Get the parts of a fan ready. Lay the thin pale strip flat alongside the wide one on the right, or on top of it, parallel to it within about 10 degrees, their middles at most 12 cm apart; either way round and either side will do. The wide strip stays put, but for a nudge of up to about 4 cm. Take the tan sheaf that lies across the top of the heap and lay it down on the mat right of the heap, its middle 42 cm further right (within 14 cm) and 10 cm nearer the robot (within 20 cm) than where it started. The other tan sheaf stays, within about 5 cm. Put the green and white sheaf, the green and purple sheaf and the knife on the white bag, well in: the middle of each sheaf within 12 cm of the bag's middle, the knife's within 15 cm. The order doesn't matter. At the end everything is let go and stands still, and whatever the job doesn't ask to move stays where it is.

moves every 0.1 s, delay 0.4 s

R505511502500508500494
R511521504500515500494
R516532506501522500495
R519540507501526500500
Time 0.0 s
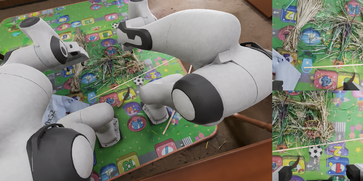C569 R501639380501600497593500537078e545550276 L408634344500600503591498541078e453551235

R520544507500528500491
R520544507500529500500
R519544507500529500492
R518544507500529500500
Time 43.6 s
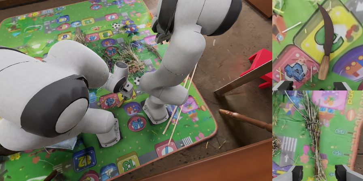C569 R558669429499600500586501551046e542550334 L465691319482595473587503450053e449545274

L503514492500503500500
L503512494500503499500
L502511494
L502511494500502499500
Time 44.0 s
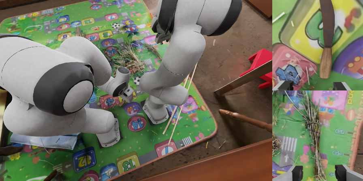C569 R558669429499600500586501551046e542550334 L466697315479594472582501443049e450546282

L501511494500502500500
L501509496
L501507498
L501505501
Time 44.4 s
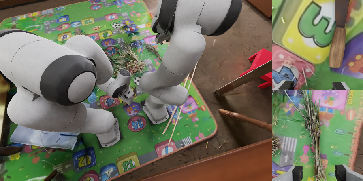C569 R558669429499600500586501551046e542550334 L466700312478593471580500439049e451547287

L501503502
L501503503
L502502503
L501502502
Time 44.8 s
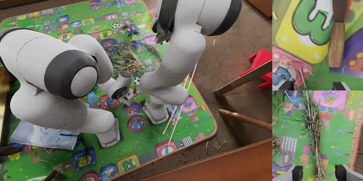C569 R558670429499600500586501551046e542550335 L466702311477593471578500438049e451548290

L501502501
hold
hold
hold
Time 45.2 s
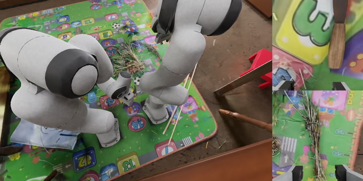C569 R558670429499600500586501551046e542550335 L466702311477593471578500438049e451548290

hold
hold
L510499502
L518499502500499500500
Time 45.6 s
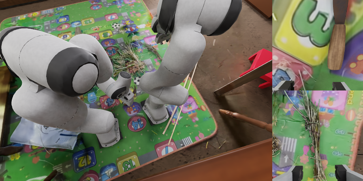C569 R558670429499600500586501551046e542550335 L466703311478593471579500438049e451548291

L524500502500498500500
L524500500
L523500498
L520500496499498500500
L518499496
L517499496
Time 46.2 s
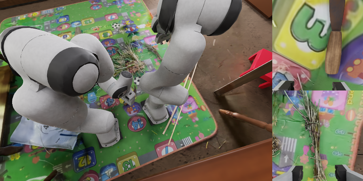C569 R558670429499600500586501551046e542550335 L469703312478594472579500439049e451549292

L516498496498498501500
L516498496
L515498496
L511498495
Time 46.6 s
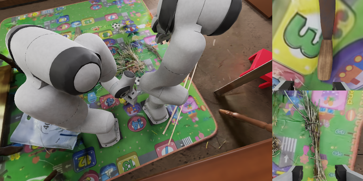C569 R558670429499600500586501551046e542550335 L474703313480594473580500440049e452549293

L509498495
L506498494
L506498495
L505498495
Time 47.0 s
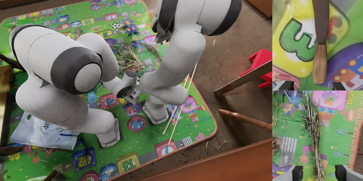C569 R558670429499600500586501551046e542550335 L476703313480594472581500441049e453550294

L505498495
L505498495
L504498497
L501499499
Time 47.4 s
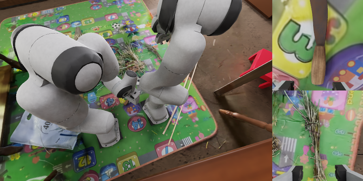C569 R558670429499600500586501551046e542550335 L477703313480594472581500442049e453550294

hold
L498499501
L498499501
L498499501
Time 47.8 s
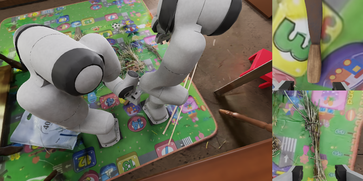C569 R558670429499600500586501551046e542550335 L479703312479593470581500442049e454550294

L498499501
L498499501
L498499501
L498499501
L498499501
L498499501
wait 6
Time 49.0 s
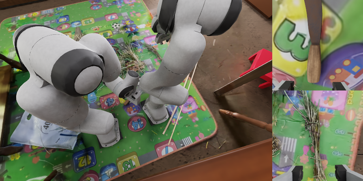C569 R558670429499600500586501551046e542550335 L479703312479593471581500442049e454550294

L499504499
L499507499
L500507499
L501510499
L503512498
L504512498
L506514498
L507515498
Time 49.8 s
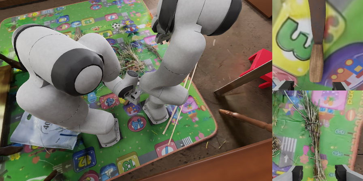C569 R558670429499600500586501551046e542550335 L477703312479593470581500442049e454550294

L508514499
L509515499
L509515500
L510514500
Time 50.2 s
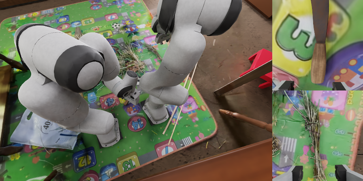C569 R558670429499600500586501551046e542550335 L476704312478593470581500442049e454551296

L510515500
L510516500
L510514501
L510515501
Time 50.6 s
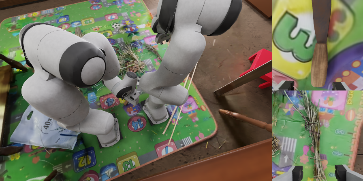C569 R558670430499600500586501551046e542550335 L476706312478593470581500442049e454552299

L510516501
L509516500
L509516500
L509513500
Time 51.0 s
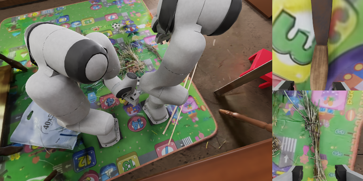C569 R558670430499600500586501551046e542550335 L476708312478593470581500442049e455553302

L509511500
L509509501
L509509501
L509508501
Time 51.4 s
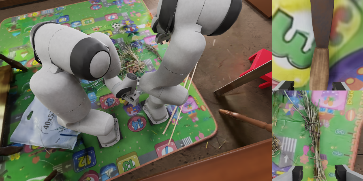C569 R558670430499600500586501551046e542550335 L476710312478593470581500442049e456555304

L508508500
L506506499
L503504500
hold
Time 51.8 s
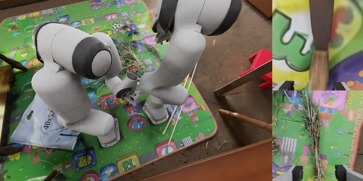C569 R558670430499600500586501551046e542550335 L477711312479593470581500442049e456556306

hold
L499498501
L499498500
L499498500
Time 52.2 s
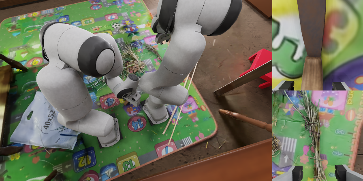C569 R558670429499600500586501551046e542550335 L479713312479593470581500442049e458557308

L499498500
L499498500
L499498500
L499498500
L499498500
L499498500
L499498500
L499498499
L498498499
L498499498
L498499498
L499499498
hold
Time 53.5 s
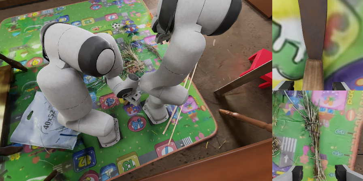C569 R558670429499600500586501551046e542550335 L479713312479593471581500442049e458558308

L500500500500500500460
L500500500500500500460
L501500500500500500466
L501500500500500500476
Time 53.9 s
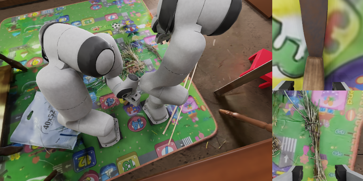C569 R558670429499600500586501551046e542550335 L478713312479593471581500442049e458557308

L501500500500500500476
L500500500500500500476
hold
hold
